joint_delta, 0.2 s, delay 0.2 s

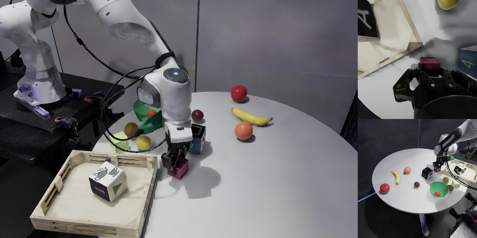R joints -4 51 -8 -93 11 143 -6, 667 -136 28, 0 0 -100, 20 98 0, 55. Camera 954 -795 721, -32 76 -57, 92 39 0

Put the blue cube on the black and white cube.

R504473496475499498503533
